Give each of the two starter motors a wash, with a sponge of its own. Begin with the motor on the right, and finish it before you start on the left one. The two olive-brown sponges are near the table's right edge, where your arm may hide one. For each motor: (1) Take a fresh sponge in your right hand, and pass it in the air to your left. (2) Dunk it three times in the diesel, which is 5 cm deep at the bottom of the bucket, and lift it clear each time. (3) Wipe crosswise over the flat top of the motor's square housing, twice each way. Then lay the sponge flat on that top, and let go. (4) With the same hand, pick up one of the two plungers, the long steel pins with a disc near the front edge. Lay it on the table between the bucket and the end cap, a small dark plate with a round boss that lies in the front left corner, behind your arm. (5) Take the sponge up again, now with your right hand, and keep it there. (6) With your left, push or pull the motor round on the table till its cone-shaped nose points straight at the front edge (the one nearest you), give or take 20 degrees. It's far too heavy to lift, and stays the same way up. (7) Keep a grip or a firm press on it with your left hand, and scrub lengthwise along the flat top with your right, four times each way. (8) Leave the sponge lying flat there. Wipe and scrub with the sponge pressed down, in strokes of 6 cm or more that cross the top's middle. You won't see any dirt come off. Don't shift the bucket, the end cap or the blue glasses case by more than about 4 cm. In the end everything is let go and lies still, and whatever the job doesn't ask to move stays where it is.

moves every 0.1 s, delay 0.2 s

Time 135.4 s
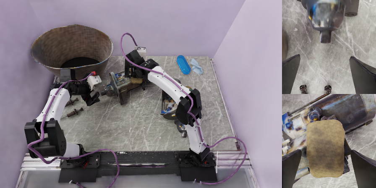C559 R500697400490571570599509505088 L446702372561566544547515413088

hold
hold
hold
hold
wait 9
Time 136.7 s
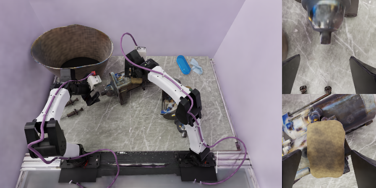C559 R500697400490571570599509505088 L447702372561566544546515413088

hold
hold
R501500499500500500472 L503503502501500500496
R501500500500500500472 L507506504
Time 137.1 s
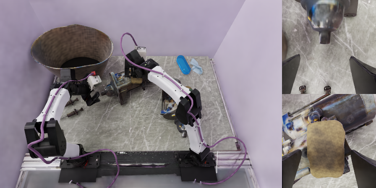C559 R500697400490571570599509505088 L447702372561566544546514413088

R501500499500500500460 L514512508501498500485
R501500499500500500474 L519518512501497500487
R501500499500500500479 L517520515501496501483
R500500499500500500483 L513517518502496501491
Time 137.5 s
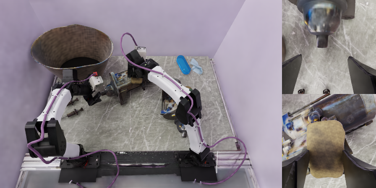C559 R500697400490571570599509505054 L450703372563566542545514412077

R501500500500500500483 L507512518503495501488
R501500499500500500483 L504509516503495501493
R501492497 L502506513503496501492
R501485495 L501504510503497501500
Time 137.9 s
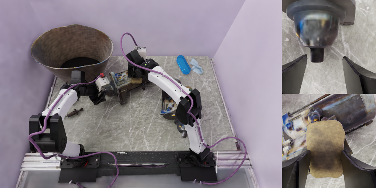C559 R500697400490571570599509505053 L456709375562566542546513412059

R503472492500498500490 L499502508502497501500
R505461490500497501490 L498502506502497501500
R512465498498492502490 L498502505502497501500
R520475505496487502490 L498502505
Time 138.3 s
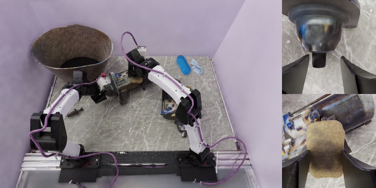C559 R500694399490571570599510505053 L456710376562566543546514412056

R530490515493480502490 L498502504
R535495521492475503490 L498501504
R529495521494472505490 L498500503
R519495518495471506490 L499499502
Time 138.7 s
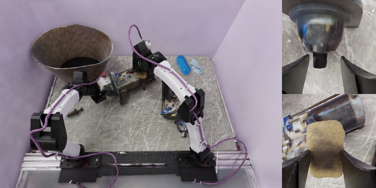C559 R510690405483574565599512512053 L456710377560566545548515413056

R505497510496474505490
R496501504496477504490
R489505495495482502490 L500500499500501500460
R488504491496487502490 L500500499499501500460
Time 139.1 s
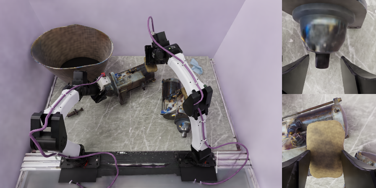C559 R520687413471574561595516525053 L456710378560566546548516414056

R489501491497491502490 L500500499499501500460
R491499492498493502490 L501500497498501499479
R492499493499494501490 L501500497498501499479
R492499493499494501490 L502500497498501499479
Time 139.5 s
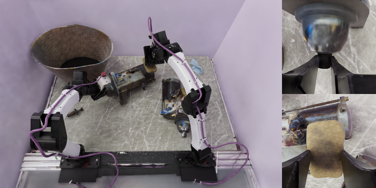C559 R519689413466575556593518533052 L455710378559566547549517414022

R493498494499495501490 L501500497
R496498496499497501490 L501500497
R497498498 L501500497
R498498500 L501500497
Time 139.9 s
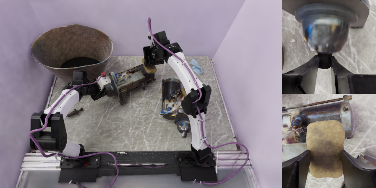C559 R518689411463576554591519537052 L455710378559566547549517414022

L502500497
L502500497
R499502501 L501499498
R500502501 L501500498
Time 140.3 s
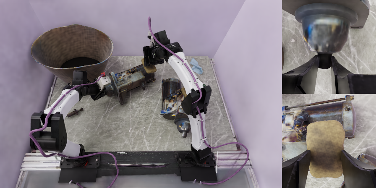C559 R518688411462575554591519538052 L455710378559566547548517414022

L501500498
L501500498
L501500498
L501500498
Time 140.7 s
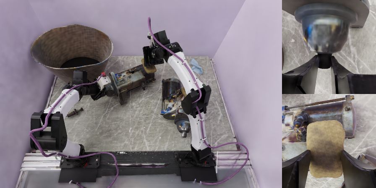C559 R518688411462576553591519537052 L455710378559566546548517414022

L501500498
L501500498
L501500498
L501500498
L501500498
L502500498
L501500498
L501500499
hold
L504499496500498499490
L506499493500496499490
L512498486500492499490
L518496480500487499490
L524495476499484500490
L525497476499482500490
L525496479500481500490
L527497480501480499490
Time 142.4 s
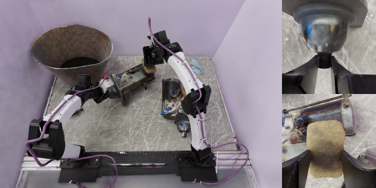C559 R518688411462576553591519537052 L460710373555566551555517418021

L529495481501479498490
L534496478502475500490
L534497480501477497490
L529499486502478497490
